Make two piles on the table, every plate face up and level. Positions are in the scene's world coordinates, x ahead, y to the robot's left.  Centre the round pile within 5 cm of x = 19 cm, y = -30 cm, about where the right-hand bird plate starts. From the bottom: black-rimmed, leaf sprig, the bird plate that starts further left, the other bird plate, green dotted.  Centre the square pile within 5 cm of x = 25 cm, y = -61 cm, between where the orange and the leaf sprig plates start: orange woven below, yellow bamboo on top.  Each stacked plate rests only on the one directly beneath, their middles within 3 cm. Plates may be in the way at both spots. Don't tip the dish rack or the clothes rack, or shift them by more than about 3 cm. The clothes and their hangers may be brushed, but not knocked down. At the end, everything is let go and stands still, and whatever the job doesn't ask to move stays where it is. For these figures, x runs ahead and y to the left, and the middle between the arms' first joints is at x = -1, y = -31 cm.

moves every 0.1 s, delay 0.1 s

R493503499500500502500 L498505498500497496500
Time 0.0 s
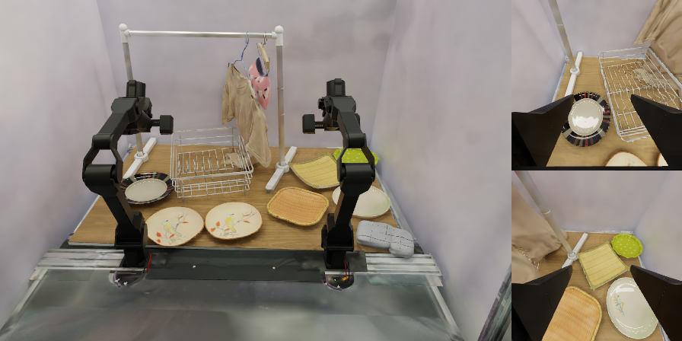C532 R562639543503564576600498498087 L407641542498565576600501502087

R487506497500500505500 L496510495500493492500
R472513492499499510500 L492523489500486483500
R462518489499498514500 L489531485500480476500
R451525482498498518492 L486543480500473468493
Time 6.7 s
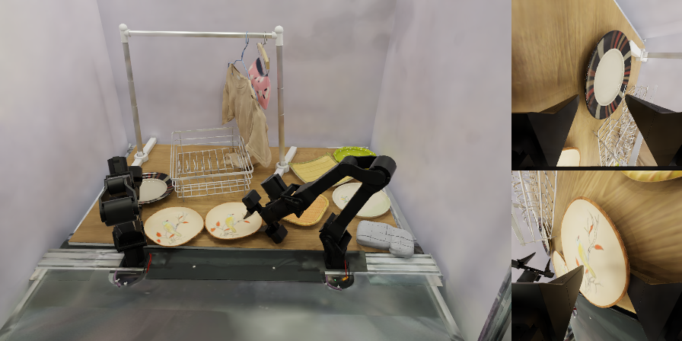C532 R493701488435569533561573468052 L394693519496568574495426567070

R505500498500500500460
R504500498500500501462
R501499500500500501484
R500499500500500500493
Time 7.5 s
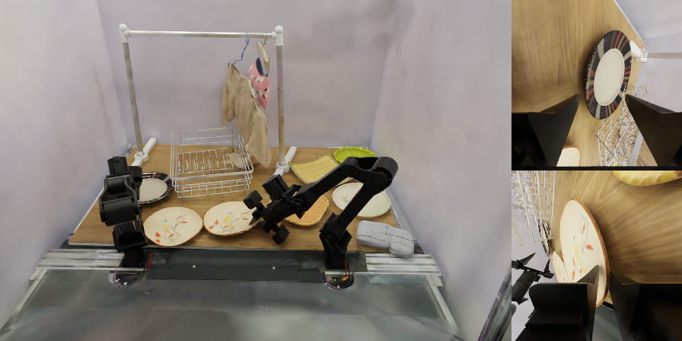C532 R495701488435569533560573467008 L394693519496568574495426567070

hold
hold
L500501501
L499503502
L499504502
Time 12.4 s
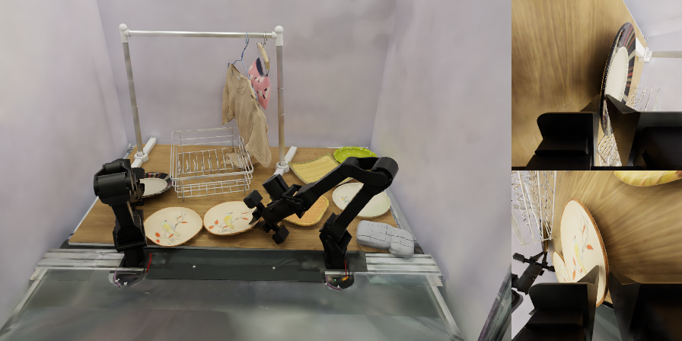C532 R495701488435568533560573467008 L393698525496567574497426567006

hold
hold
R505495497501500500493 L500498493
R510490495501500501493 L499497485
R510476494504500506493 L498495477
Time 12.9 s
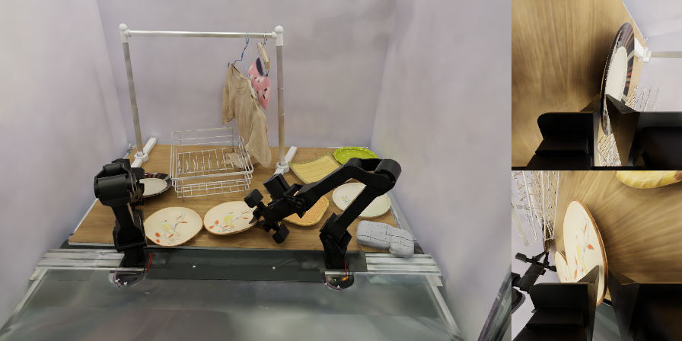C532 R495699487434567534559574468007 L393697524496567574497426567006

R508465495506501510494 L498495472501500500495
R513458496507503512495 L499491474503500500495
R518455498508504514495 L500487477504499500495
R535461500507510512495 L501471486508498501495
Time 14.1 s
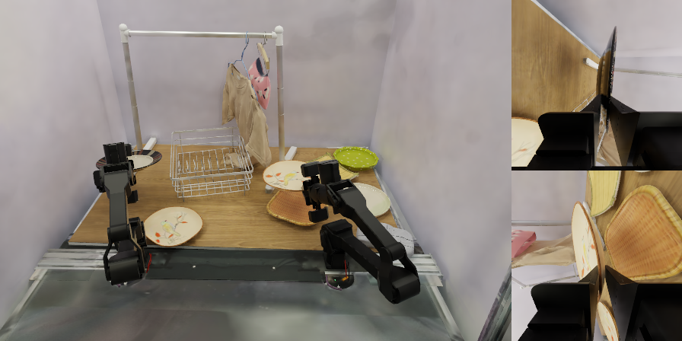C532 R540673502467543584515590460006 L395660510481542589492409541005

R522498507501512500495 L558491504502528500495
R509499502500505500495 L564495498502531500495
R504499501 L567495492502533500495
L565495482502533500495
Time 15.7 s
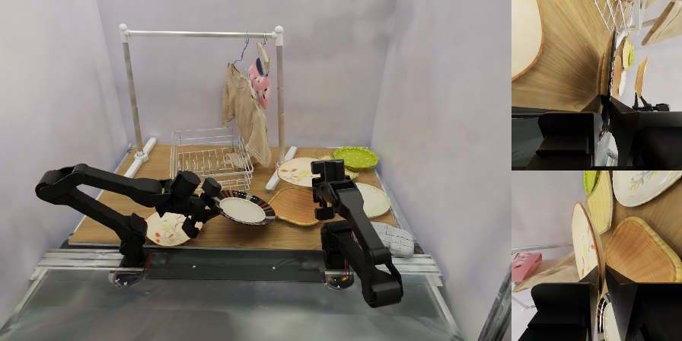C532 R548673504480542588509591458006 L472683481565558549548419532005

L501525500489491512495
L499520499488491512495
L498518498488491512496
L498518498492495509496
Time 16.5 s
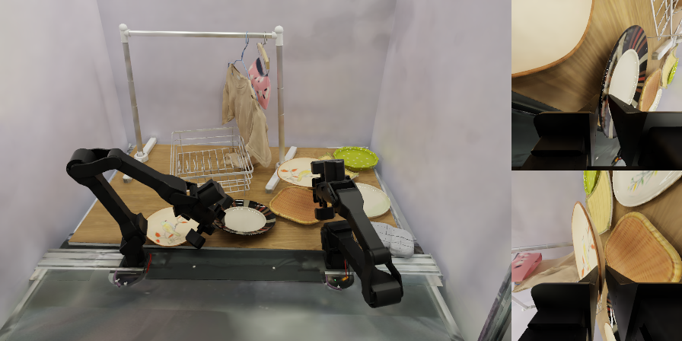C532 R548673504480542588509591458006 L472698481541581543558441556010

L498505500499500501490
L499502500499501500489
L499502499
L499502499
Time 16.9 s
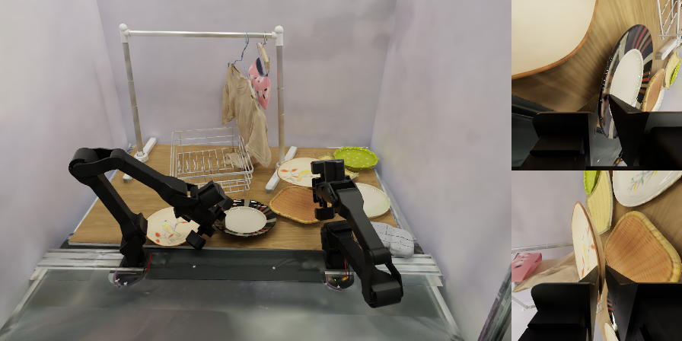C532 R548673504480542588509591458006 L472700481541581542558441557011

L499502499
L499502499
L499502498
hold
L499502499
L499502499500500501514
L500501499500500501505
L499501499500500501516
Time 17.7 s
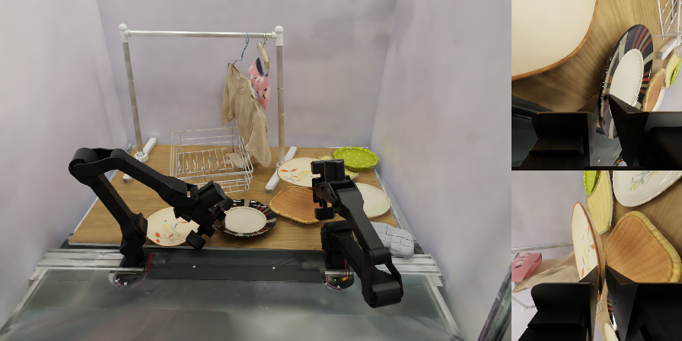C532 R548673504480542588509591458006 L472700481541581542558441557012

L502497501500500499505
L502496502501499498519
L501498500501500499510
L500500499500500500512
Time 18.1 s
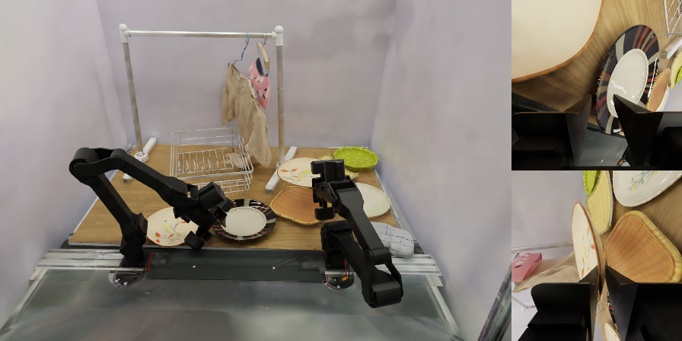C532 R548673504480542588509591458006 L471701480539582541560443557037

hold
L497493497
L494488494
L489479492502501498500
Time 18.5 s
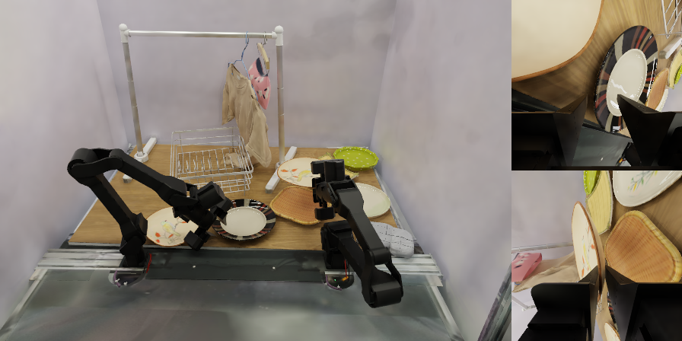C532 R548673504480542588509591458006 L471699479539582541560443557045

L486473492504503497500
R493500498500496500495 L482463498510509489500
R486499497501493500495 L479456505516514481500
R470500491501484500495 L478456508518516478500
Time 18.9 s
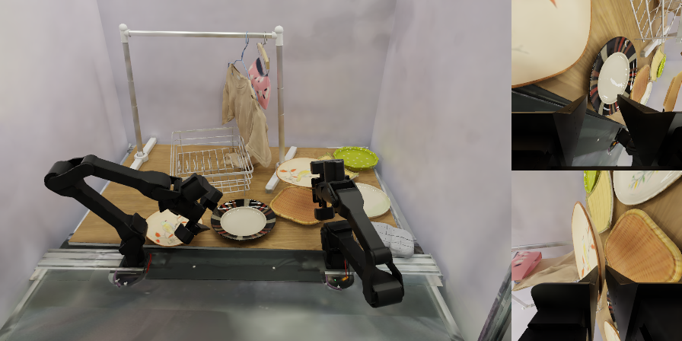C532 R547673504479542588509591459006 L466689477547577543557436551045

R458500485500477501495 L480458506516516478500
R450499476500471501495 L486469503511512483500
R444499469501467501495 L490480501507508489500
R442501471501468500495 L495491500503503495500
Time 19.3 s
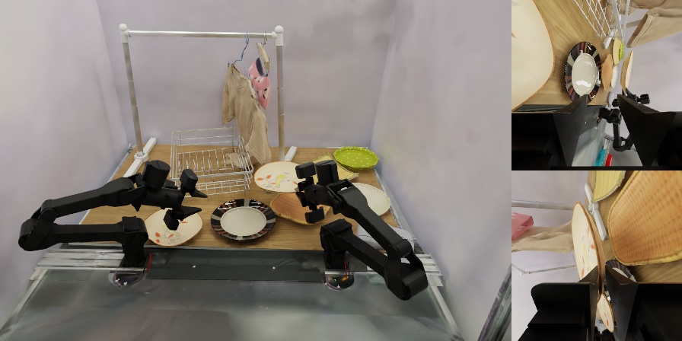C532 R529672496449541575523591465006 L459671480577546544541411522045

R441505476500471500495 L499498499
R446507484500477501495
R449509488500482500495
R463507492500488500495
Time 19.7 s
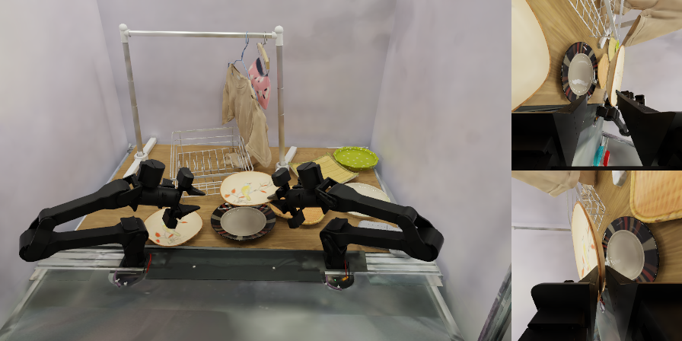C532 R507675488425542551534591476006 L458670480579543543539410520045

R476503494500492500495
R490502498
R497501498
hold
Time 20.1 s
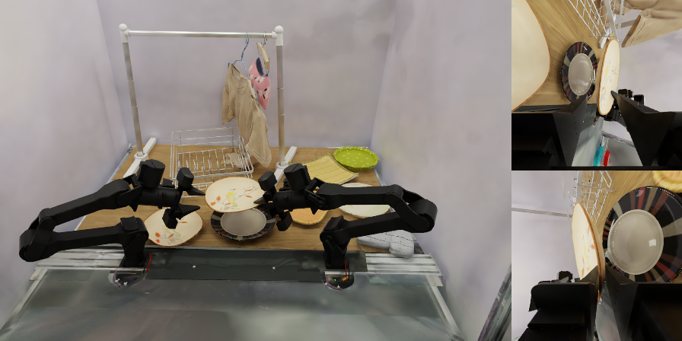C532 R498677486420542544537591479006 L458670480579543543539410520045

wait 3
L505502503
L511506505500501500500
L518510508500502500500
L522512510500502500500
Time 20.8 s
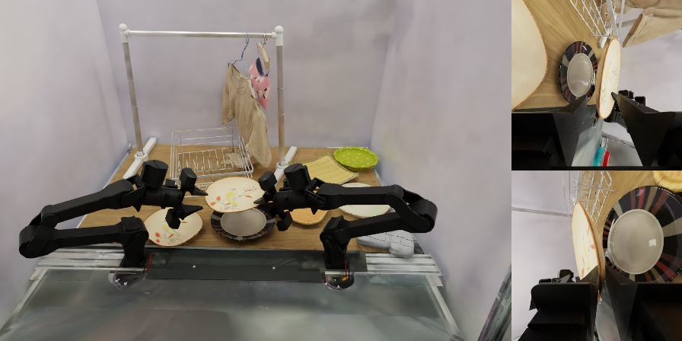C532 R498676485420542544536591479006 L461672482579543543538410520045

L520510508500502500500
L516508506
L509505503500501500460
L503502501500501500460
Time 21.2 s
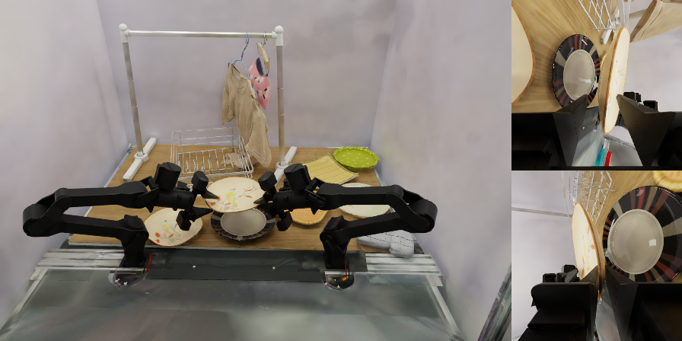C532 R498677485420542544537591479006 L467676484579545541540411520045

L500501500500501500469
L500501500500500501491
L500500500500500500494
L500499500500500500494
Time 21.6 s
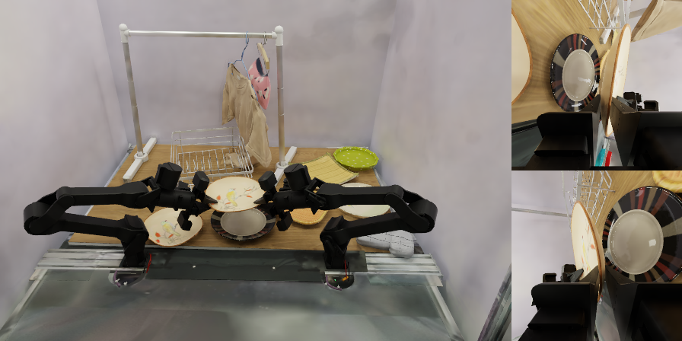C532 R498677486421542544537591479005 L468677485580545540540411520006

L500501500500500500494
hold
hold
hold
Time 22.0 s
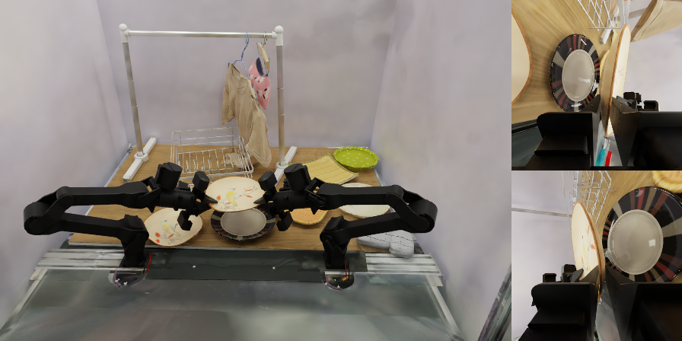C532 R498677486421542544537591479005 L468677485580545540540411520006

hold
R500500500500500500519
R500500500500500500519
R500500500500500500537
R501500500500500500517
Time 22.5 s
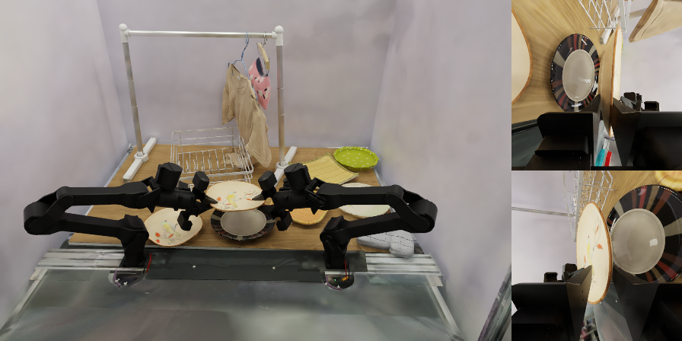C532 R498676485420541543536591479031 L468677485580545540540411520006

R506498497500500500510
R511497494 L500497500
R520493491500501499500 L500498500
R526491489500502499500
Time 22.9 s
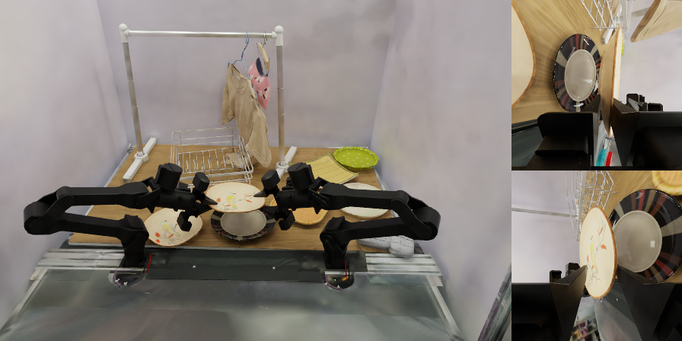C532 R500674485420540544535591480043 L468678485579546540541411520006

R529496502498508498500
R529501516497514496500
R536503529496522496506 L495495503500498500494
R543507535495527494506 L490491507500495500494
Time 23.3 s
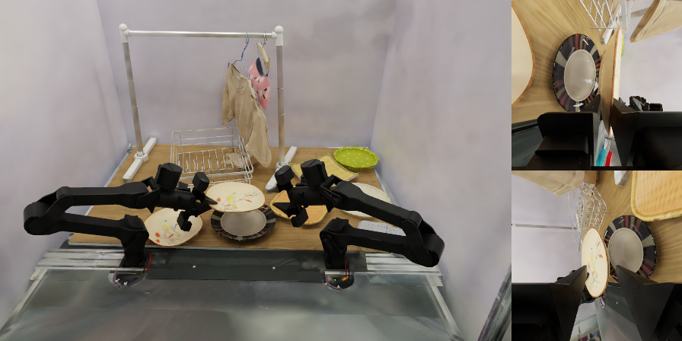C532 R511671486425541552534591476043 L468677485579546540541411520006

R550509535493530494507 L477481514501489499494
R553509531492530495500 L467474519501484498494
R556510525492532496505 L456471525501478498494
R558510522492533497500 L451473529501475499494
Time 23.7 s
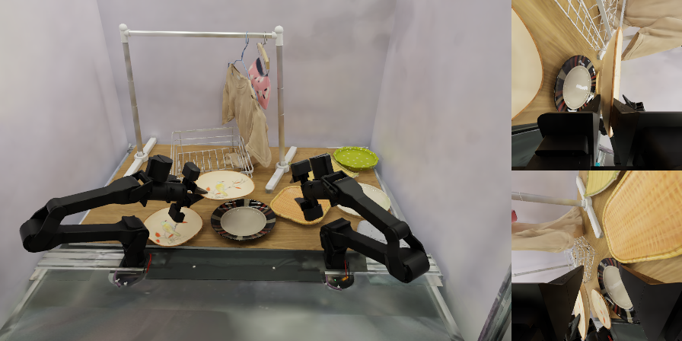C532 R533674501458552574524585454052 L458669491572544554536410525006

R558512518493533498500 L446480533501471499494
R558513516493534499500 L443486534500468500494
R558514512494534500500 L439490530500466500494
R560514510495536500500 L437491524500466500494
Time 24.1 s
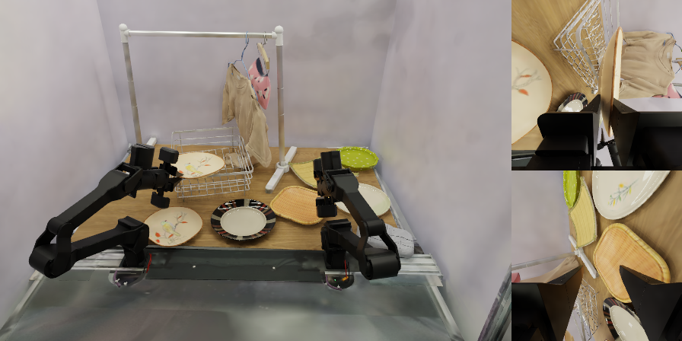C532 R553677507492559580505580441053 L439662503549542576524409535006

R558514504496534501500 L434490516500466500494
R557513499496532501500 L432490509500466500494
R545519496497525501500 L432490499500466500494
R531523495498518501500 L432491492500466500494
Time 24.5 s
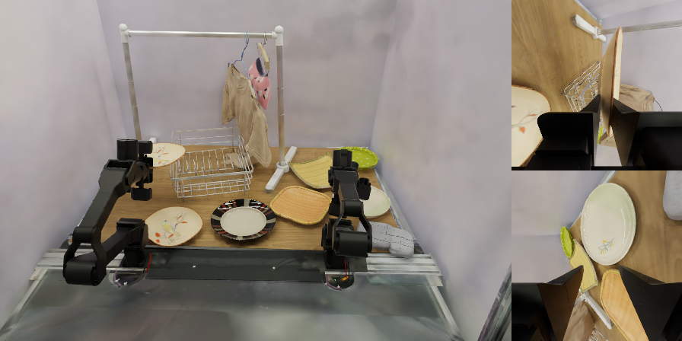C532 R579684510531565569472576441053 L409657510502542591502409542006

R516523496498509501500 L441491486500469500494
R506520498499503501500 L450492483500473500494
R500512499 L467495486500481499494
R499505499 L478498490499487499494
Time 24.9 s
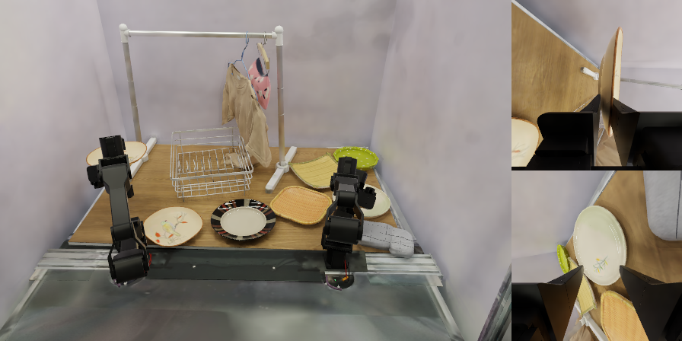C532 R585691509539566564464575444053 L387653505466542584486409539006

R500502499 L491499496500495499494
R500502499 L496499498
R500502499
R500502499
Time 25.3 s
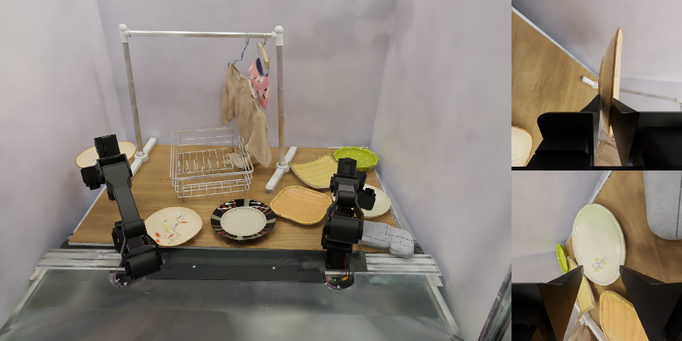C532 R585692509538566564464575444053 L383652503460541582482409537006

R500502499
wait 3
R500502499
R500504499
R500505498
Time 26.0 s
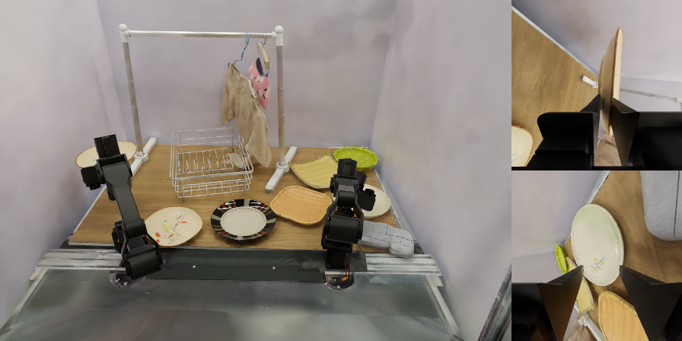C532 R585692509538567564464574444053 L383652503460541582482409537006

R501504499
R501504499
R501504499499500499500
R501504499
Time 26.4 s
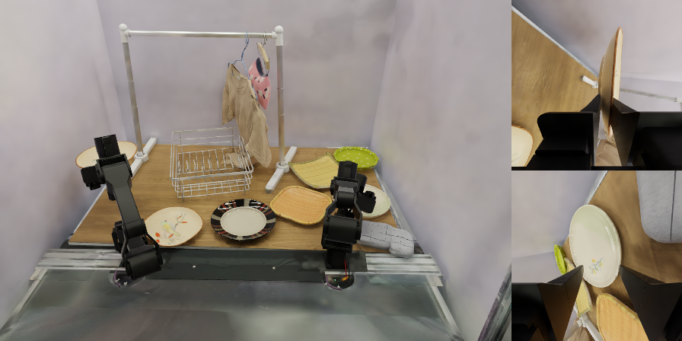C532 R585694508538567564464574444053 L383652503460541582482409537006

R500505498
R500505499
R500504500
R500504500
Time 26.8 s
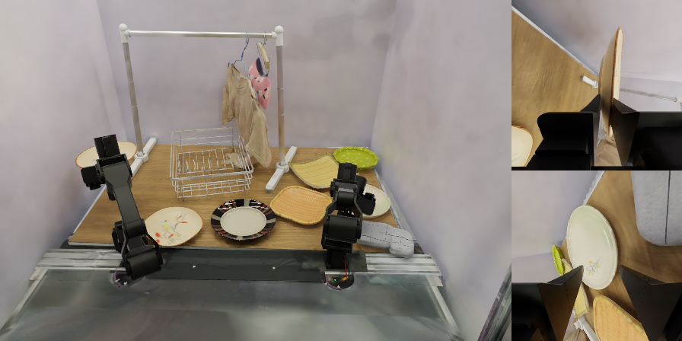C532 R585696508539567563465574443053 L383652503460541582482409537006

R500505500
R500504500
R500504500
R500504500
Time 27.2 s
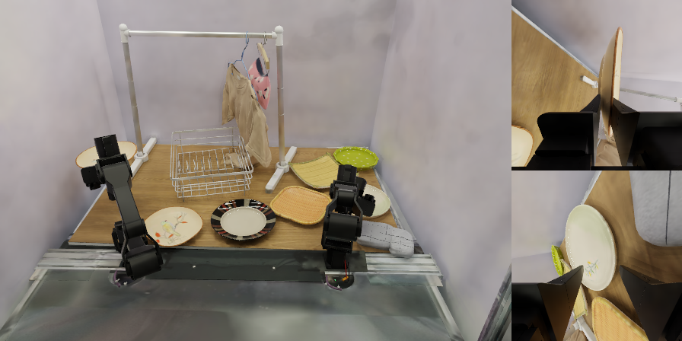C532 R585697508539567563465574443053 L383652503460541582482409537006

R500504500
R500505500
R500504500
R500502500
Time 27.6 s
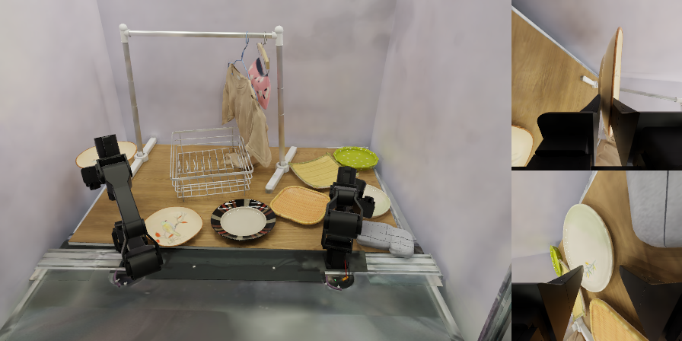C532 R585699508539567563465574443053 L383652503460541582482409537006

R500502500
R500502500
R500502500
hold
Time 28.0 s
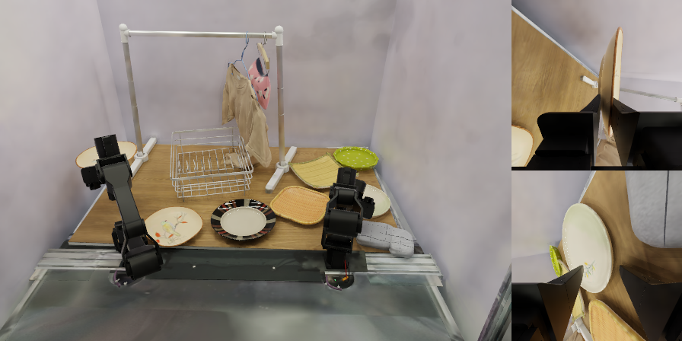C532 R585700508539567563465574443053 L383652503460541582482409537006

R500502499
R500502500
R501502500
R500502500
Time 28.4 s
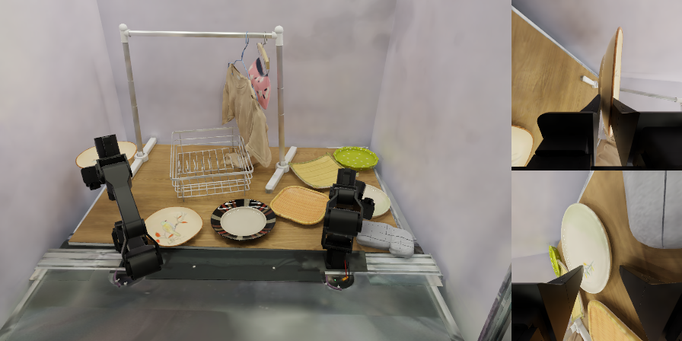C532 R585701508539567563465574443053 L383652503460541582482409537006

R500502500
R500502500
R500502500
R500500500
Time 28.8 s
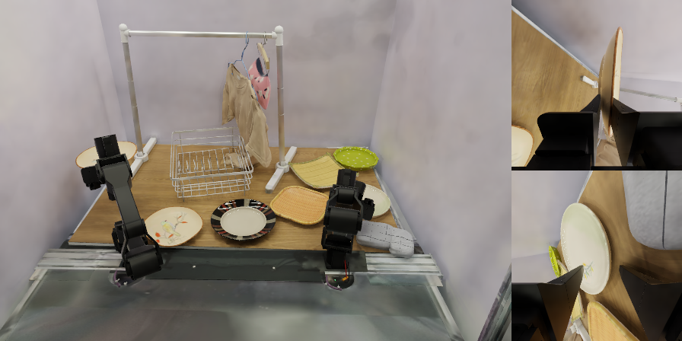C532 R585701508539567563465574443053 L383652503460541582482409537006

R500500500
hold
hold
R501498501
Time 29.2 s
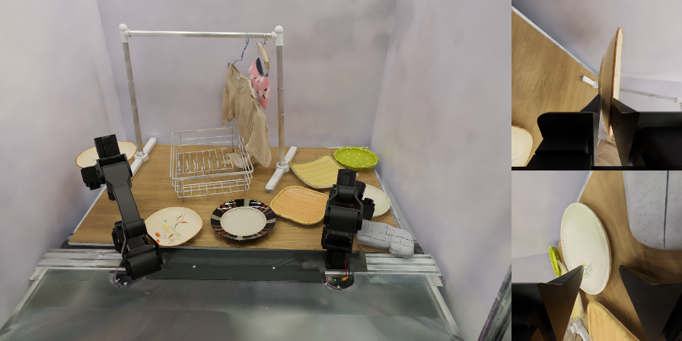C532 R585701508539567563465574443053 L383652503460541582482409537006

R502495503
R504497506
R505500509
R506500511
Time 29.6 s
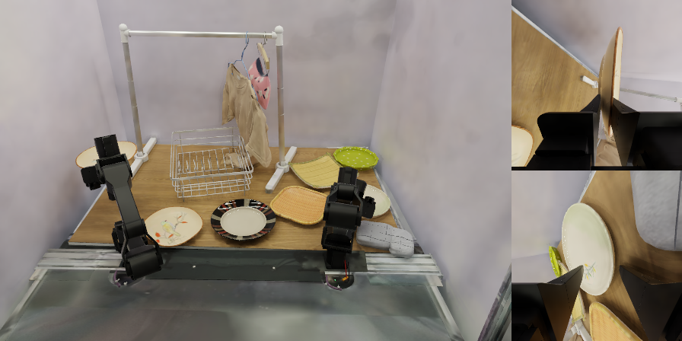C532 R586700509539567563465574443053 L383652503460541582482409537006

R507499511
R505501508
R504502506
R500501500501500500460
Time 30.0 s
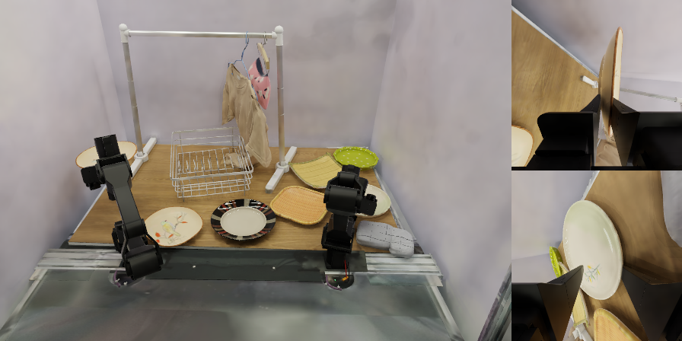C532 R588701513539567563465574443054 L383652503460541582482409537006

R497500495501500500460
R497500496500500500460
R499500499500500500482
hold
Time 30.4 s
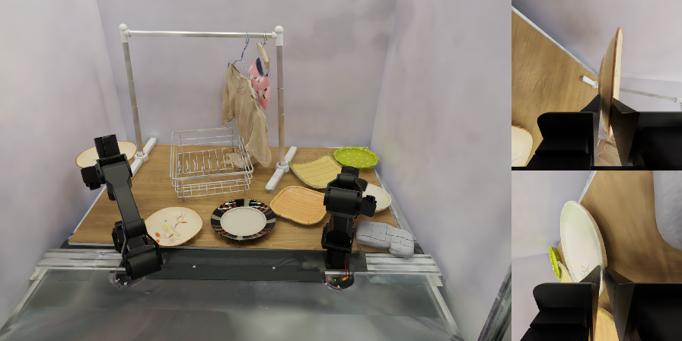C532 R588701512538567563465574442004 L383652503460541582482409537006

hold
hold
hold
R500493499498500501497
R500485500496500502497
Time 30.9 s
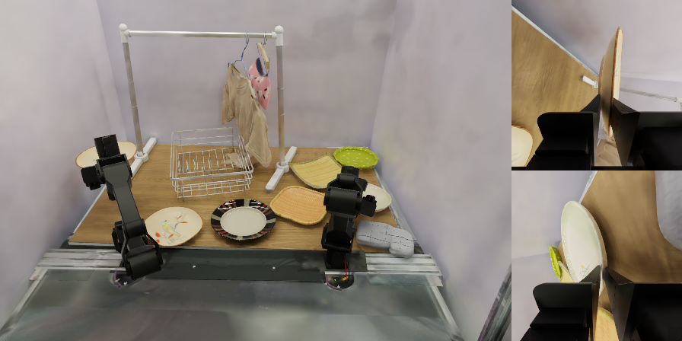C532 R588701512538567563465574443004 L383652503460541582482409537006

R500471501493500505497
R500463501490500506497
R502456503490500506498
R504455506491500506498
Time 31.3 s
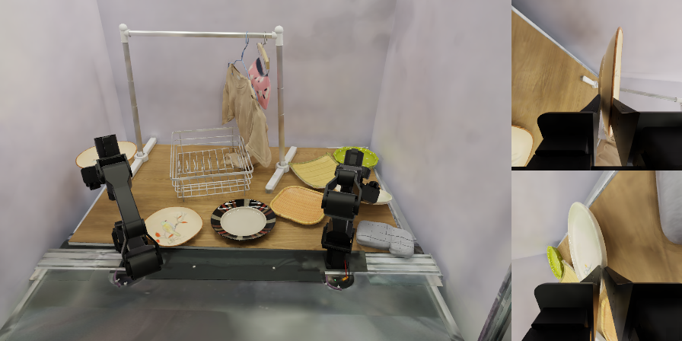C532 R588690512533577555460564434002 L383652503460541582482409537006

R501450506494498504498
R497447503495495503497
R489450494497490502500
R484453487499488501495
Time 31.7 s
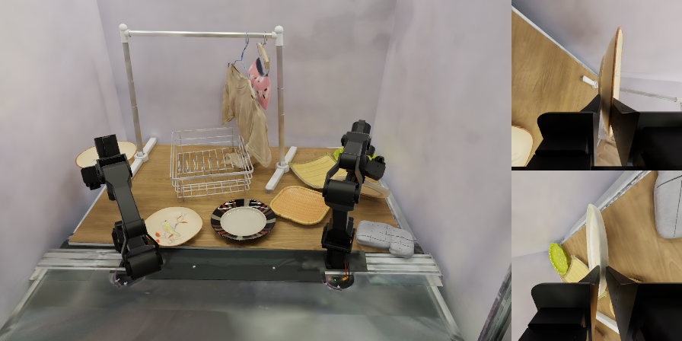C532 R587670513527583548460555427006 L383652503460541582482409537006

R485466489501490500495
R490476492501493499495
R497489497501497499495
R499494499
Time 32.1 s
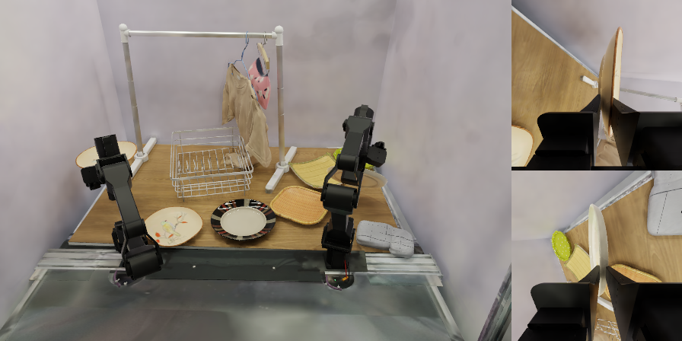C532 R583659509520584551468555422006 L383652503460541582482409537006

R500498501
R500498501
R501498501
R501498501
R500498501
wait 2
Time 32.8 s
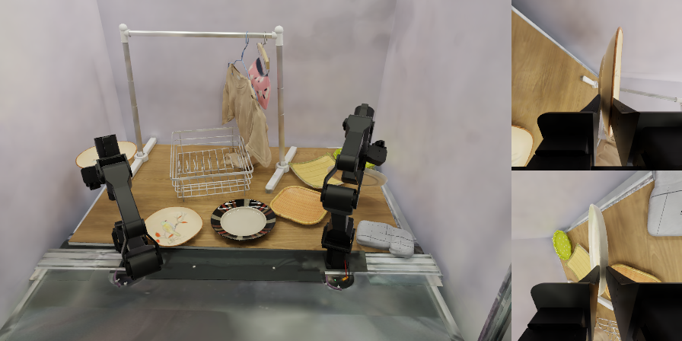C532 R583658509520583551469555423006 L383652503460541582482409537006

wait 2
R493500502500496500495
R487498504500493500495
R471498506500486500495
R459497508500481500495
R445497505500475500495
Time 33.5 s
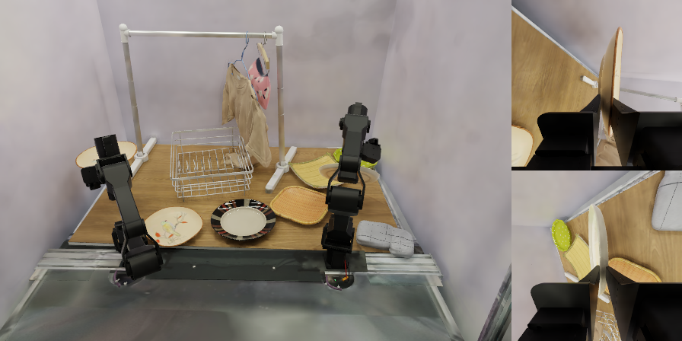C532 R575657511513583554480555419006 L383652503460541582482409537006

R438496502500471500495
R435496494499469500495
R436495488499469500495
R438496480500469501495
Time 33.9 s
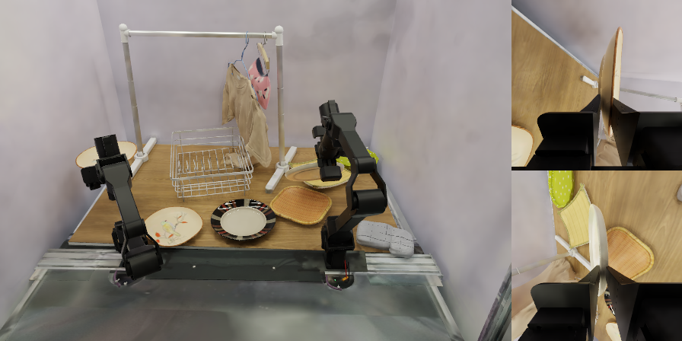C532 R550655511491583554513555418006 L383652503460541582482409537006

R439496475500469501495
R442497468500468500495
R445496463500468500495
R445503468500470500495
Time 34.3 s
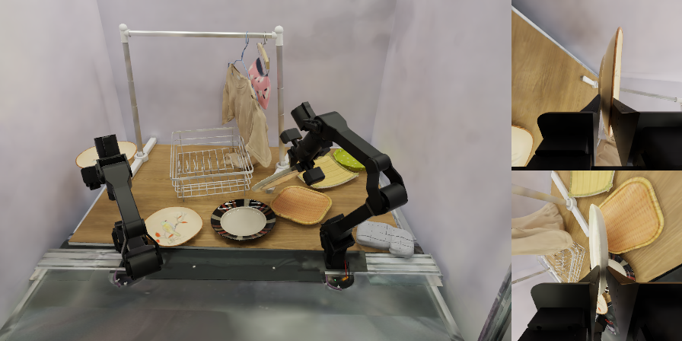C532 R526654499467583545547555431006 L383652503460541582482409537006

R443509475500473500495
R443518490499480499495
R443522502500486500495
R458525505500492500495
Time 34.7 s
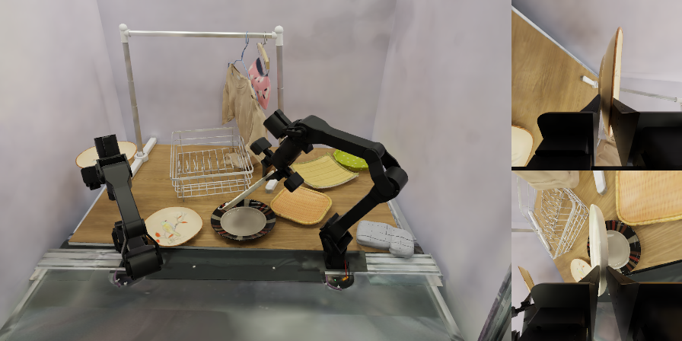C532 R503658492454583531567555451006 L383652503460541582482409537006

R472525501500495500495
R493527497
R506529494
R514528491501500502495
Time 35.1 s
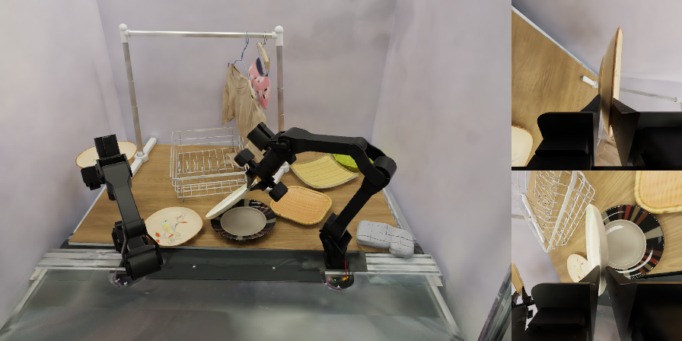C532 R494668492452583528570556456005 L383652503460541582482409537006

R517525490503500504496
R517527489503500504497
R517528490503500505497
R515529490503500505498
